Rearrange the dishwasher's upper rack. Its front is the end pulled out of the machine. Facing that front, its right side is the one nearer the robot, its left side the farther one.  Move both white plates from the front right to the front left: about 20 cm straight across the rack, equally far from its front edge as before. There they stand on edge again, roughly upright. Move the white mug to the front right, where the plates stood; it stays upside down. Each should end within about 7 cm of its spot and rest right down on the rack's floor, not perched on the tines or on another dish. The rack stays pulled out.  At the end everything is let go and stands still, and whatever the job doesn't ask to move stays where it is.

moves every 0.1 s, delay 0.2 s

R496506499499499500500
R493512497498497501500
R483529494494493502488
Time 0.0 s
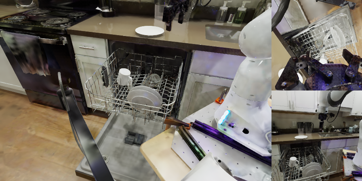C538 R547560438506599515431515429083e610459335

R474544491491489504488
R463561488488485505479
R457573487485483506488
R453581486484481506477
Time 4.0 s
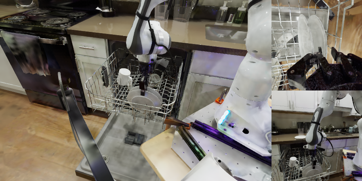C538 R514639420493597477471476407028e557476394

R499501501500501500490
R499501500500500500474
R500501500500500500481
R500501500500500500483
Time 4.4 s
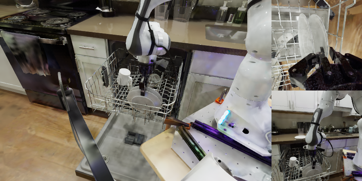C538 R514640421493597477471476407017e557477395

R500500500500500500493
R500500500500500500494
R500500500500500500494
R500500500500500500494
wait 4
R500493499
R500486498
R499472495
R498457493
R498441489
R500430486
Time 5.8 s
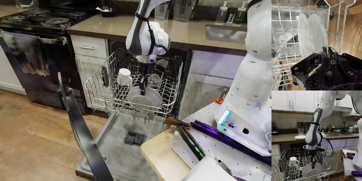C538 R513639421492597477471476407006e558476394

R503422483
R506419481
R500424485
R494430490500502497494
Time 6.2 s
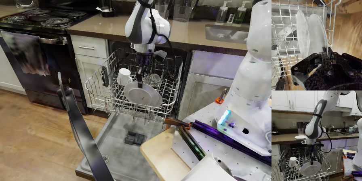C538 R509622420491597477472475407006e565467385

R478447503498502498494
R464462514496501498494
R448477527494501498494
R438487537494501498494
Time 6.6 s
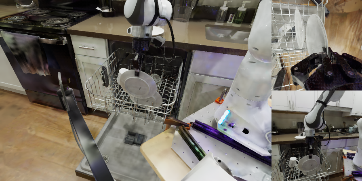C538 R503606420490597476473474407006e571462378

R433495542493501497494
R431500544493500497494
R438506541493500496494
R446510538494500496494
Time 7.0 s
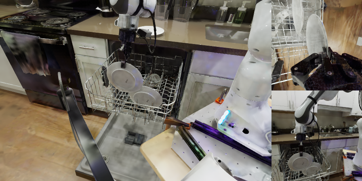C538 R487602428487595472474469409006e566466383

R462518529496501496494
R475524522497501495494
R488522514498501495494
R496516508499501495494
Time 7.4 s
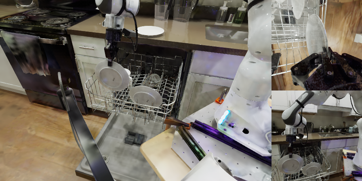C538 R470608438486593467475464410006e554478394

R500505505499501495494
R501497504500501496494
R502491504500501496494
R503490503500501496494
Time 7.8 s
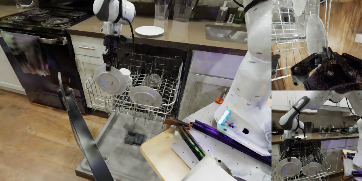C538 R468615439487593466474463411006e551483397

R503490502500501496494
R504491502500501496494
R504492501500501497494
R503494500
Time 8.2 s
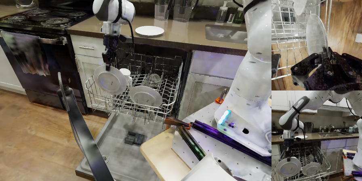C538 R468614440488593466474464411006e550484398

R503495499
R503496498
R502497498
R502498499
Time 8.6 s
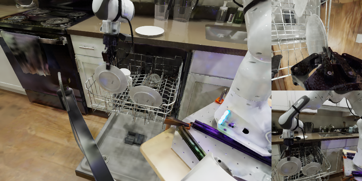C538 R468613440489593466472464411006e551483398

R502499499
R502500498
R502500498
R502500498
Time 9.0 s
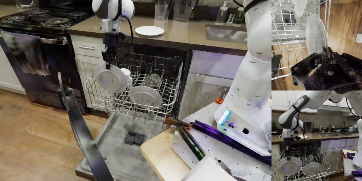C538 R468612440489593466472464411006e551483397

R502500498
hold
hold
hold
hold
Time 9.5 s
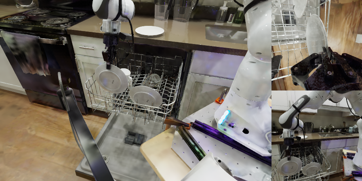C538 R469612440490593466472464411006e551483397

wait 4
R499503500
R498505499501499500494
R498510500
R498514500
R497523501
R496531502
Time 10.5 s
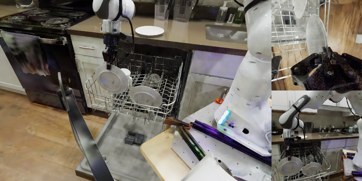C538 R469612439490593466472464411006e551483397

R496540503
R495545504
R494547502503498500494
R492547500505498500494
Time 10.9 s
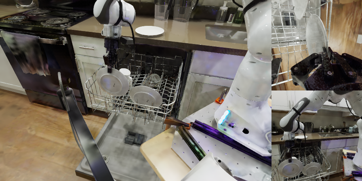C538 R470620439491594466471465411006e549486399

R491543499506497500494
R490539498506497500494
R492532498505497499494
R493527499505498499494
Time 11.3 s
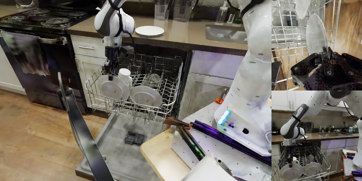C538 R470630438491595469472468410006e546490400

R495521501504499499494
R495518502
R496515502
R497512502
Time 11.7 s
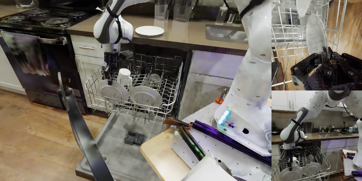C538 R469635437492596473474471408006e544493400

R497511502
R496510502
R496510502
R496510502
R496509502
R496507502
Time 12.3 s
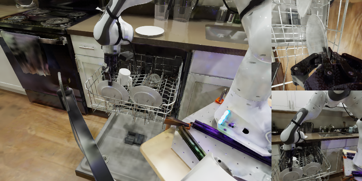C538 R469637437492596473474472408006e543494400

R496504502
R499503502
R500502501
R502502501
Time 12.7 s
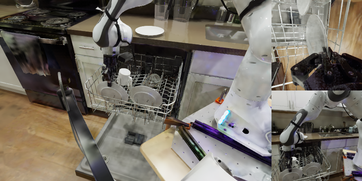C538 R468638438492596474473473407006e542495400

R502502500
R502502500
R502501500499499500523
R501500500499499500523
R501500500499499500522
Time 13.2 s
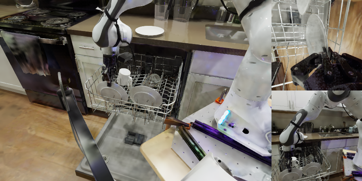C538 R468638438492596474473473407007e542495400

R500498500499499500513
R500488499
R499478497
R502461496
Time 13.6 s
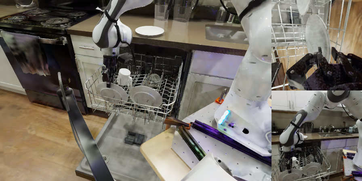C538 R468639438493596474473473408029e542495400

R506445494
R522444492499500499500
R539449490500501499500
R567468486501502498500
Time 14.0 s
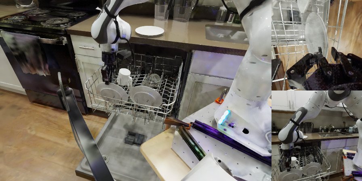C538 R466631439492596474474473407028e544491399

R586484483
R598494482502501499500
R602498481503501500500
R594497481503501501500
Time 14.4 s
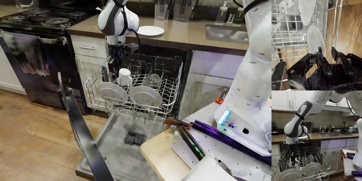C538 R483626438494597475470474408028e551482396

R585495480503501502500
R567492482503500502500
R554490483502500503500
R536489486502499503500
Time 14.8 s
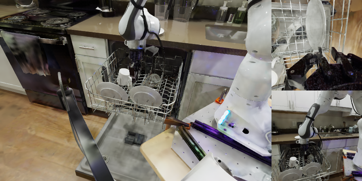C538 R508630436495597477468477408028e559475395

R524488489502499503500
R514488491502499503500
R509489492501499503500
R507489493501499503500
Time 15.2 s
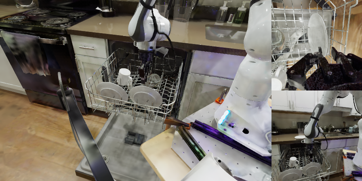C538 R515630434495597478468477408028e563473394

R506490493501499503500
R506490493501499503500
R506490493501499503500
R506490494
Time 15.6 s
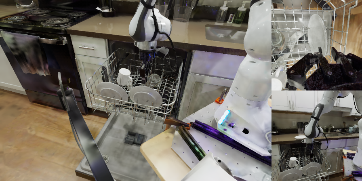C538 R516629434495597478468478408028e564472393

R504492495
R502495497
R500499498
hold
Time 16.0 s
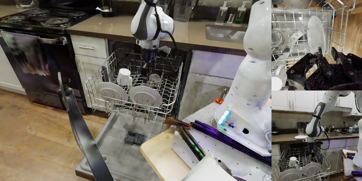C538 R517627432493597479469478408028e565470391

R498503501
R498503502
R498503502
R498503502
R498503502
R498503502
R498503502
R498503502
R498502502
R499502502
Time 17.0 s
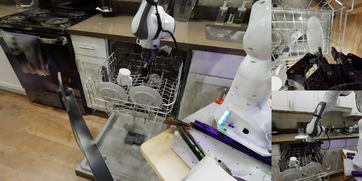C538 R518626432493597479469478407028e566469391

hold
hold
hold
hold
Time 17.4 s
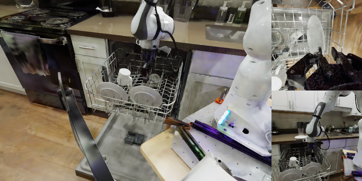C538 R517627432493597479469477408028e565470392

hold
R501506499
R500512497
R500522495
R499530493
R498532493
R497530494
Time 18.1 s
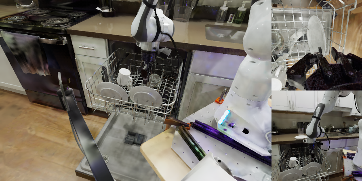C538 R518631431493598479468478408028e564472394

R496523497
R496516498
R496509499
R497505500
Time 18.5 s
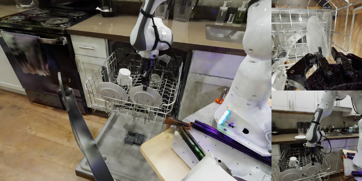C538 R517639430494598479468478408028e560476397

R498502500500498501490
R498501500500498501490
R498500499500499501474
R498500499500499500481
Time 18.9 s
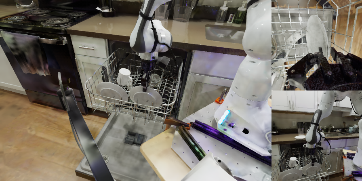C538 R517640430494598479469478408022e559478399

R499500499500499500483
R499501499500499500493
R500501500500500500493
R500501500500500500493
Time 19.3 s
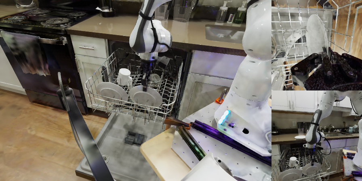C538 R517640430493598479469478407006e560476398

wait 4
R499493498
R499486497
R498472494
R497457491
R497441488
R499429484
R502421482
R505417480
R500422485
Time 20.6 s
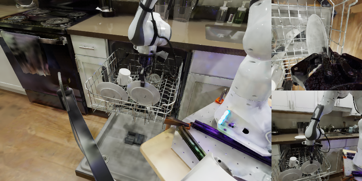C538 R513630429491597479471477407006e563472393

R494429490500502497493
R479446504498501498493
R465461516496501498493
R450475530494501499493
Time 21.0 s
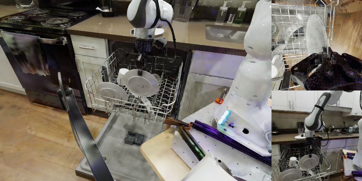C538 R508609427491597478472477407006e571464383

R439485539493501498493
R434493544492501498493
R432497546492501497493
R439503542493501497493
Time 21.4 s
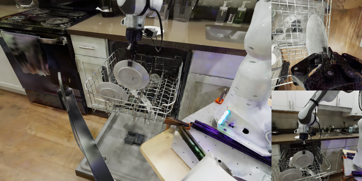C538 R492603435488596473474471408006e567467386

R445506538493501497493
R461515528495501496493
R473521520497501495493
R486519512498501495493
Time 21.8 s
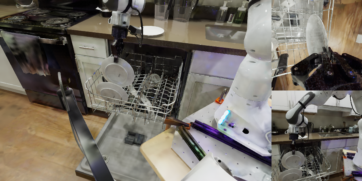C538 R477605445486594468475466410006e559476396

R494514506499501495493
R498503504499501495493
R499494503500501496493
R500489502500501496493
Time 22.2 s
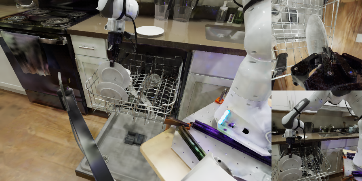C538 R472614449487593466475463410006e553485402

R501488501500501496493
R502488500500501496493
R503489500500501495493
R503490500500501496493
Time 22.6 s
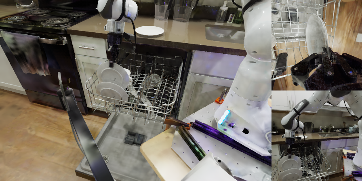C538 R471614449487593466475463410006e552486403

R502492499500501497493
R502494498
R502496498
R503497498
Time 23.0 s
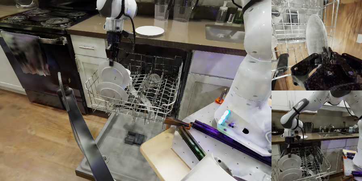C538 R471612450489593466473464411006e552486403

R503498499
R503499499
R503500499
R503501499
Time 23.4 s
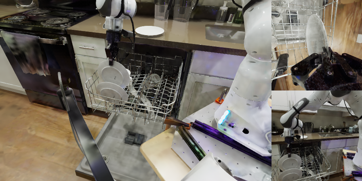C538 R471611449490593466473464411006e553486402

R503501499
R503501499
hold
hold
hold
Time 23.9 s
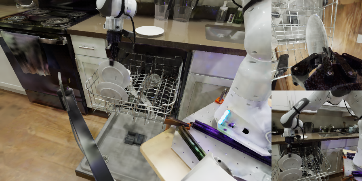C538 R472612449490593466472464411006e553485402

hold
R499500501
R499501502
R499501502
R499502500
R499503499501499501493
R499508499
R499512500
R499521501
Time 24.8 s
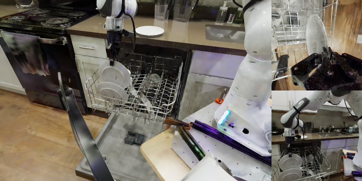C538 R472612449490593466472464411006e553485402

R498528502
R497537503
R496543504
R495546502502498501493
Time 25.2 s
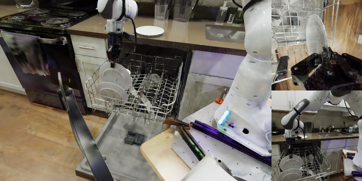C538 R473616448491594466472465411006e552487403

R493547500504497501493
R491542498505497500493
R491538497506497500493
R493531498505498500493
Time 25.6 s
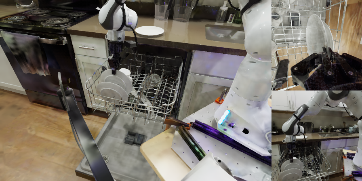C538 R473628448491595469473467410006e549491404

R495526500505498500493
R497521502503499500493
R498517504
R498513504
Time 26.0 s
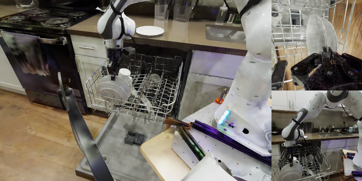C538 R472634446492596472475471408006e546494404

R497511505
R497509504
R496509504
R496508504
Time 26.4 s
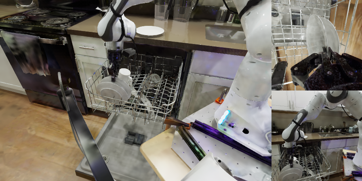C538 R472636446492596473475472407006e546495405

R496509504
R496508503
R496506503
R496503502
R497502501
hold
